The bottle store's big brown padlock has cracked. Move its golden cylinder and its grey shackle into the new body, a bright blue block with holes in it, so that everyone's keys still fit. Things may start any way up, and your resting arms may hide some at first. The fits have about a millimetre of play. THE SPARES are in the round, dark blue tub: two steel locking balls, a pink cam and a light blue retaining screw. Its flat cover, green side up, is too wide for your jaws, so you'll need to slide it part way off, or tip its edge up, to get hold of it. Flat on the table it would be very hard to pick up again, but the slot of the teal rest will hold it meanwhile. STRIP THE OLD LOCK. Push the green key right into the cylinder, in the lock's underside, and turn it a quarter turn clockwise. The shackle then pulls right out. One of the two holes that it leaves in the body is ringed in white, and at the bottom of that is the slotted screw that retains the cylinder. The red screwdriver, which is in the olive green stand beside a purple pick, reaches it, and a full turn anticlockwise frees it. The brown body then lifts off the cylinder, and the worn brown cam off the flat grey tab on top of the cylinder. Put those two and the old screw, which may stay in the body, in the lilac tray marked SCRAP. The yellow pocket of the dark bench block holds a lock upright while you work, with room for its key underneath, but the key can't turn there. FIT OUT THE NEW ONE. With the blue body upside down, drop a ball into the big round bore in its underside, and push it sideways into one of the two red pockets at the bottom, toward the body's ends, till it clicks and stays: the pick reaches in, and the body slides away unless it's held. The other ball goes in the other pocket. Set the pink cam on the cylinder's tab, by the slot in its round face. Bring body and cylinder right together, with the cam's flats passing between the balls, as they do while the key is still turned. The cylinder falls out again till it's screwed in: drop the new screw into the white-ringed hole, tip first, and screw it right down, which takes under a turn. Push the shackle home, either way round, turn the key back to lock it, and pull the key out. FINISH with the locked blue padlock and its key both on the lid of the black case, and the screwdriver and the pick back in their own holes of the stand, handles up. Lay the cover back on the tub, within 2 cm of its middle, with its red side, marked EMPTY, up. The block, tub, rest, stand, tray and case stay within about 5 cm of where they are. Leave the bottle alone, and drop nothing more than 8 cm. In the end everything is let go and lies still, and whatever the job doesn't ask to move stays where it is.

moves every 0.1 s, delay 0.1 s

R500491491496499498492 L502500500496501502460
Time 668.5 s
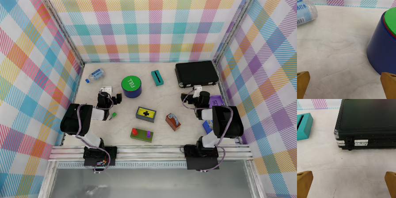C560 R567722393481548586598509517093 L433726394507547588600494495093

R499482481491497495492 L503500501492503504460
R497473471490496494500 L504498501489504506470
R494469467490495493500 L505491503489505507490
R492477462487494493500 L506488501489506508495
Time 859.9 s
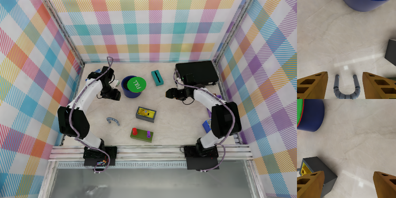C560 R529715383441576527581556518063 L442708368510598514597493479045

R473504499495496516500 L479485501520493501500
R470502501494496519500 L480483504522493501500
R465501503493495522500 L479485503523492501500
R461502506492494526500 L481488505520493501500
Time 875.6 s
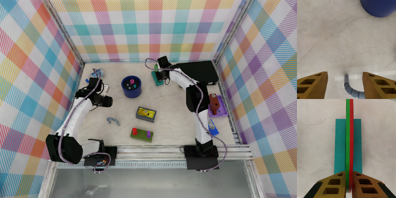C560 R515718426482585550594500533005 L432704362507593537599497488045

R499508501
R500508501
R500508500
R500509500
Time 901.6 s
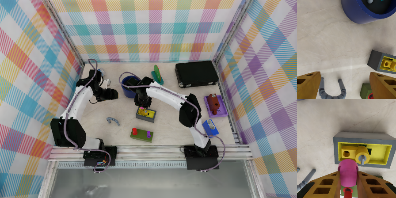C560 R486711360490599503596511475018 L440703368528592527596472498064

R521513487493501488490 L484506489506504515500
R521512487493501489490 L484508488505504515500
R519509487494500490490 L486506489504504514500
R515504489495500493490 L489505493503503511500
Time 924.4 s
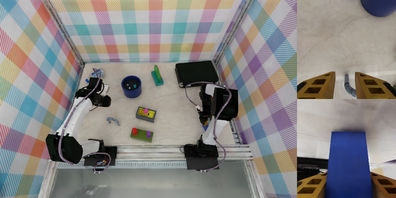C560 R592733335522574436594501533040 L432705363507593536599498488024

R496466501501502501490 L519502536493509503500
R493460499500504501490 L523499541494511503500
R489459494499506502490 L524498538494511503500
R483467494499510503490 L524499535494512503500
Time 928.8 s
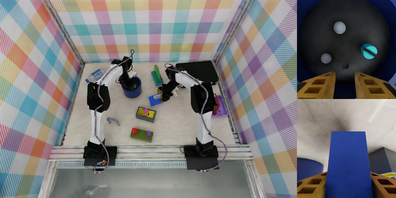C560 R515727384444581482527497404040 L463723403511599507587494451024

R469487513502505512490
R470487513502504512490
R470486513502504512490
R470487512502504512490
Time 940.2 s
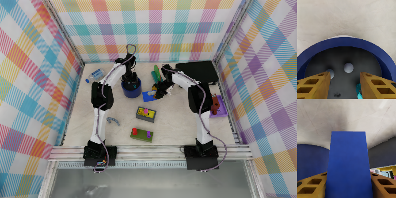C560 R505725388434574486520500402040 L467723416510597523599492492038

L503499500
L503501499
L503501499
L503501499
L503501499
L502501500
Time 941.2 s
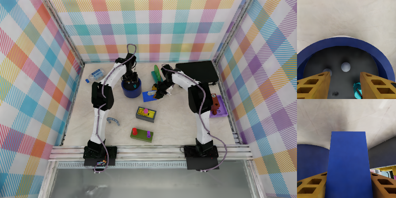C560 R505725388434574486520500402040 L468722416510597523599492492038

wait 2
L500503501
L500506501
L501508502
L501511502
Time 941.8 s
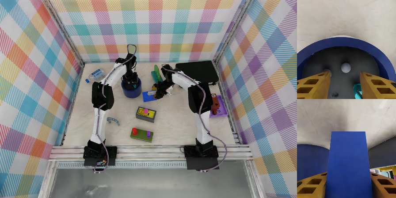C560 R505725388434574486520500402040 L468723416510597523599492492038

L500513502
L501513502
L501510503
L500508502
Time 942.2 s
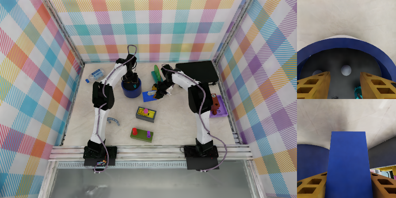C560 R505725388434574486520500402040 L468725416510597522599492492038

L500508501
L500508501
L500507501
L500506500
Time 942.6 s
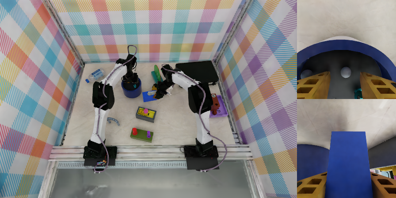C560 R505725388434574486520500402040 L468726416510597522599492492038

L500503501
L500502500
hold
hold
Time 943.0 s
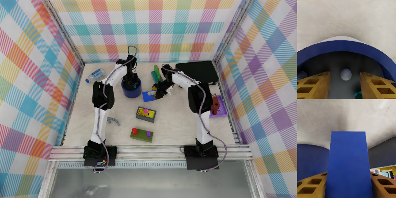C560 R505725388434574486520500402040 L468726417510597523599492492038

hold
L500502501
L500502502
L500502502
L500502502
L500502502
L499502501
L500502501
L499502501
L499502501
L500502501
L500502501
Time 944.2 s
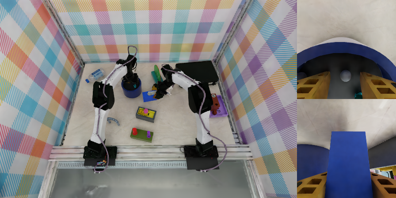C560 R505725388434574486520500402040 L468726417510597523599492492038

L499502500
L499502499
L499502499
L499502499
L499502499499500500462
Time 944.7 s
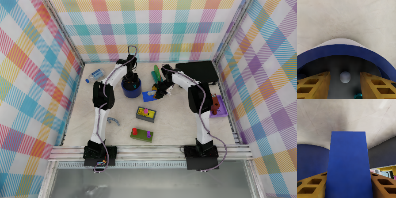C560 R505725388434574486520500402040 L469726418510597523599492492038

L499502499499500500462
L500501498499501499484
L500501498499501499489
L501501498499501499489
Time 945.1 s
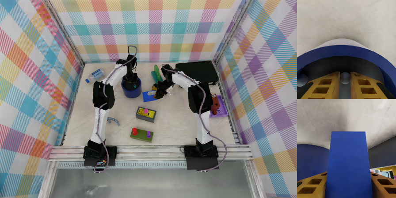C560 R505725388434574486520500402040 L468727418509597523599492492012

L502501498499501499489
L502488497
L501475497
L502457498
L501440497
L512433484502503497490
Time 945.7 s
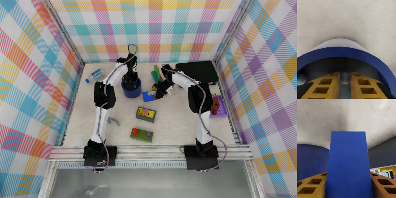C560 R505725388434574486520500402040 L470721419511597522599490492012

L522437468500505494490
L530451457498509493490
L536446458503511490490
L534439464508510488490
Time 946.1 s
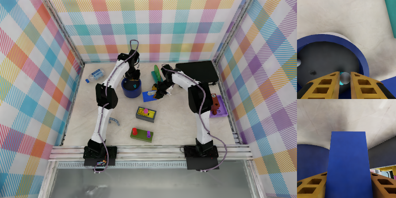C560 R505725388434574486520500402040 L478716411517597515598486485012

L532441468511510486490
L534448474514510485490
L535457476514511485490
L535468478513510486490
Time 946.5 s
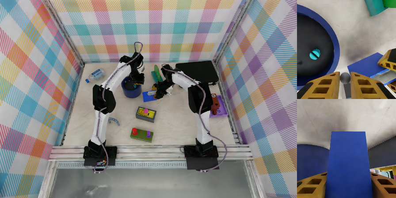C560 R505725388434574486520500402040 L487711398526596512595477477012

L532473482513508487490
L527474486513506489490
L523471491513504489490
L518465497513502490490
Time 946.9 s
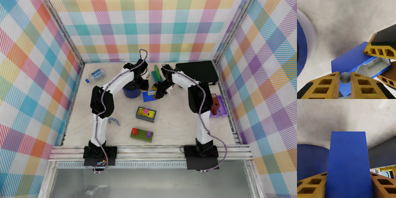C560 R505725388434574486520500402040 L495716390532594510591473469012

L515464498512501491490
L512465499511500491490
L511467496510500492490
L510467496509500493490
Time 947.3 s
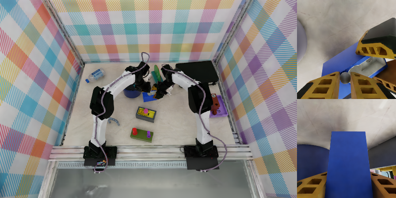C560 R505725388435574487520500402040 L497717389534593512590471467012

L510469495508500493490
L509471494508500494490
L508472493507500494490
L507472493507500494490
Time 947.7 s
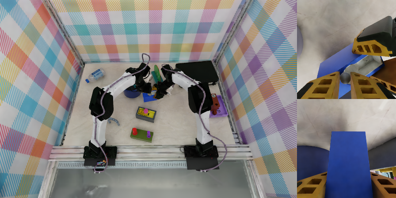C560 R505725388435575487520500402040 L499717388536593513589470467012

R499498500 L506472495507500495490
R499498500 L505471496506500495490
R499497500 L505471496506500495490
R499497500 L505471496506500495490
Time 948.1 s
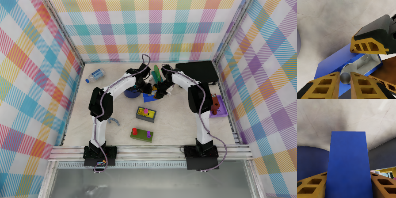C560 R505725388435575487520500402040 L499717388536592513589470467012

R499498500 L505471496506500495490
R499498500 L504472498506500496490
L502474501506500496490
L500480503505499497490
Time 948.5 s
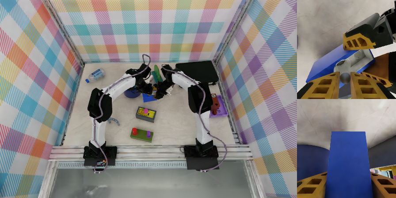C560 R505725387434574486520499402040 L500713386538591515588469465012

L500489504503499498490
L500497504
L499502503
L499502503
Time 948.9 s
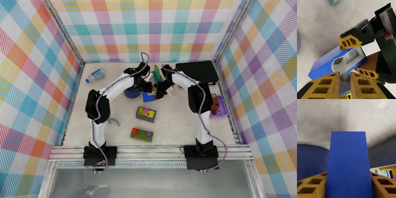C560 R505725387434574486520499402040 L501709386540590518588468465012

L499502503
L499502502
L500502501
L500502501
L500502501
L500502501
L500502501
L500502501
L500502501
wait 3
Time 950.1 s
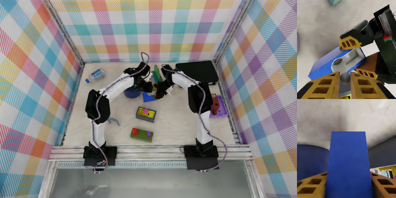C560 R505725387434574486520499402040 L501709386540590518588468465012

L500507500
L500511500500501500490
L500514499
L499514497
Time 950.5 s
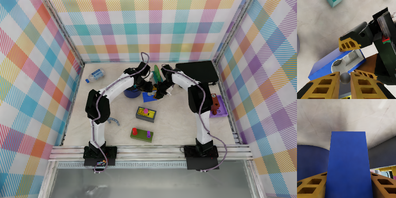C560 R505725388435574486520499402040 L501710387541589519588467464012

L499513497
L500513498
L500515497498502501490
L499516496
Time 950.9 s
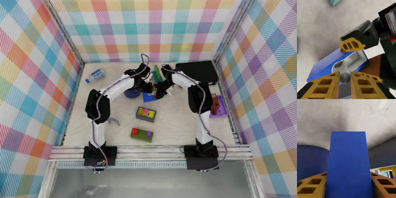C560 R505725388435574486520499402040 L501712387541589519588467464012

L499515496
L499515496498502501490
L499513496498502501490
L499512496498502501490
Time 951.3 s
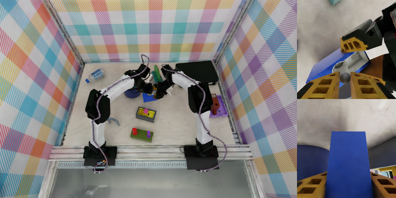C560 R505725388435574486520499402040 L501713387541589519587467464012

L499511496498502501490
L499511495498502501490
L500509496498502501490
L500506497
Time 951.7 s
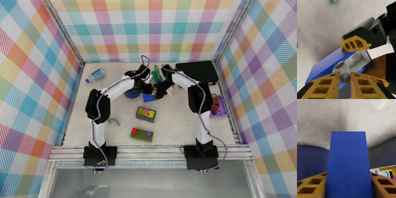C560 R505725388435574486520499402040 L501715386541590518587468464012

L501503499
hold
hold
hold
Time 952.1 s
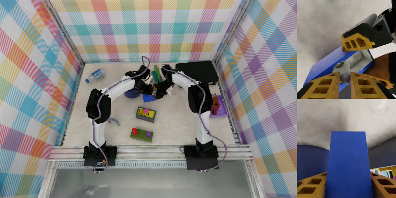C560 R505725388435574486520499402040 L501716386541590517587467463012

L500500500500500500515
L499500500500500500515
L499500500500500500512
hold
hold
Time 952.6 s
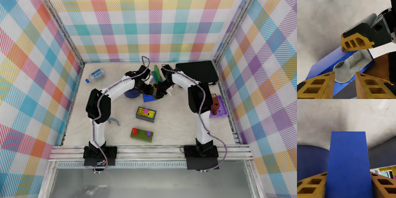C560 R505725388435574486520499402040 L501716386541590517587467463026

hold
L500488499
L500475499
L492464504500500503500
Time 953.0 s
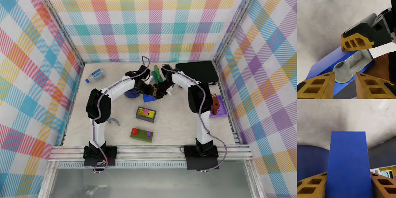C560 R505725388435574486520499402040 L501715386540590516587468463026

L486455509501501506500
L472471515501501511500
L458493516499501517500
L451510514497500521500
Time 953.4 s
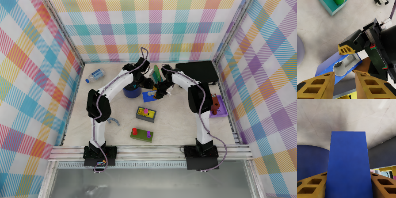C560 R505725388435574486520499402040 L498703391539590519587471460026

L449515515498501522500
L450511516500502522500
L453506516501502521500
L453505518502502521500
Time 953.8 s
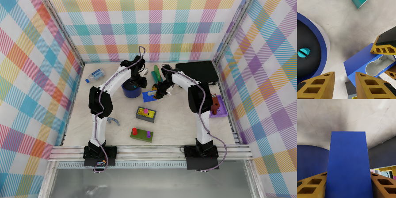C560 R505725388435574486520499402040 L485710397523596516590485460026

L452507519502502522500
L452508517501502521500
L454509517501501521500
L457509515501501519500
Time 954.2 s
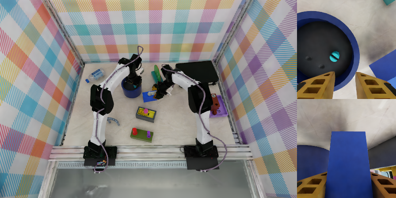C560 R505725388435574486520499402040 L474715403508598518591500458026

L462507513501501518500
L467504511501501516500
L474500509502500513500
L479500506502500510500
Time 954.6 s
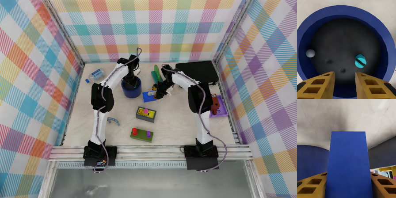C560 R505725388435574486520499402040 L466720407497598518589511456026

L483501505501499508500
L485504504501499507500
L486507503500499506500
L486509503500499506500
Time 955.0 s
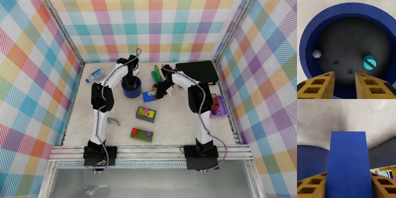C560 R505725388435574486520499402040 L464720408495598518589513456026

L486510504500499506500
L487511504500498506500
L488508503500498506500
L489506502500498506500
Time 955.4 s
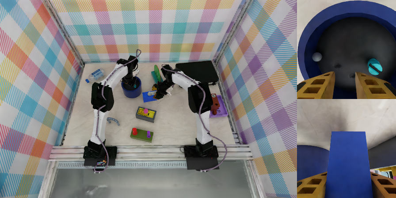C560 R505725388435574486520499402040 L463723409494598518588514455026

L489503501501498505500
L489502501501498505500
L489501500500499505500
L489497501501499505500
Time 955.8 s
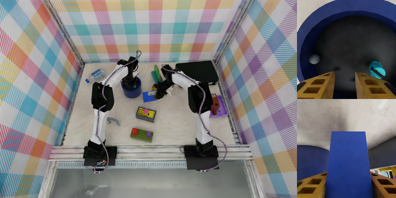C560 R505725388435574486520499402040 L463724408493598518588514456026

L491497501501499504500
L494498500500499503500
L496498499
L499498499
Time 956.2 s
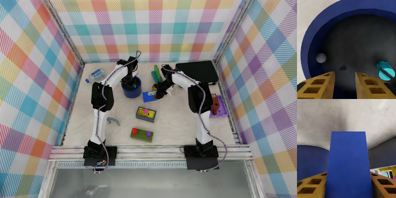C560 R505725388435574486520499402040 L461724409490598519588518456026

hold
hold
hold
hold
hold
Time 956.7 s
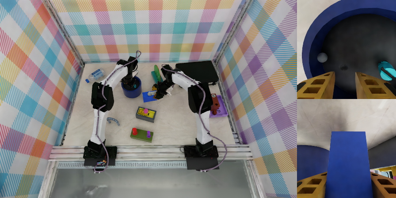C560 R505725388435574486520499402040 L461724409489598519588518456026

hold
hold
hold
hold
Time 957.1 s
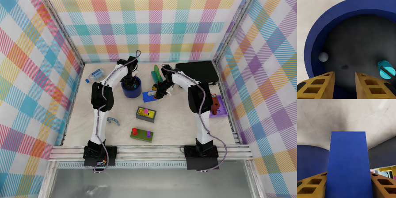C560 R505725388435574486520499402040 L461723409489598519588518456026

L503489500501499500500
L505477500501498500500
L504471501504491501500
L501473500506483502500
L500483496507478503500
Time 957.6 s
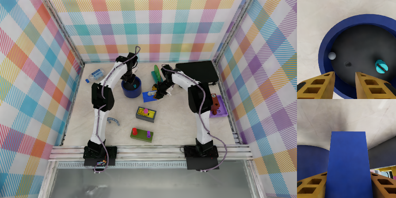C560 R505725388435574486520499402040 L461714412489596524591520463026

L501488496507475503500
L501492497509474503500
L500490500511473503500
L498492500512473503500
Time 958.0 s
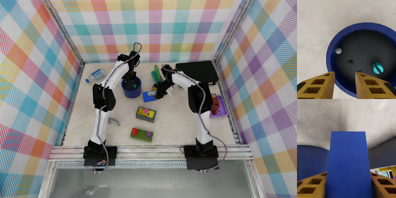C560 R505725388435574486520499402040 L461711412481594527596523487026

L498492501512473502500
L499495501513473502500
L499496501513473502500
L499498501514473502500
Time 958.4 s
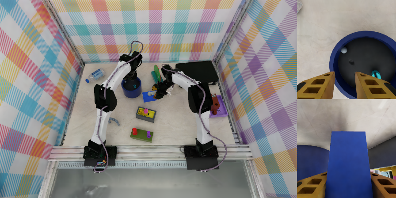C560 R505725388435574486520499402040 L460709413472591531596524514026

L500499501514473502500
L499500501515473502500
L499500501516473502500
L498501500516474502500
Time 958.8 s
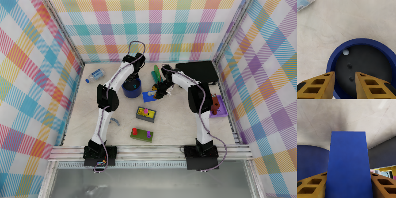C560 R505725388435574486520499402040 L460709414464587534589522540026

L498502501517474502500
L498503501517474502500
L498505502518475503500
L497507502518475503500
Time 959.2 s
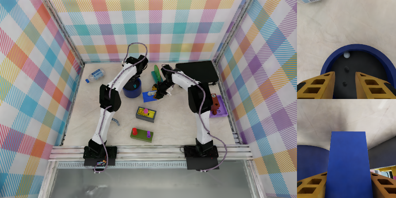C560 R505725388435574486520499402040 L459711415455582536576514563026

L496509501518476503500
L495511502519477503500
L494512502518478503500
L495509501514485504500
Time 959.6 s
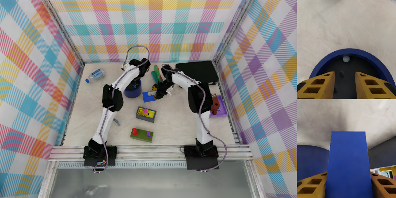C560 R505725388435574486520499402040 L457714416446576537560503580026

L495511501509491504500
L495511501506495504500
L496511502504497503500
L496509503504499503500
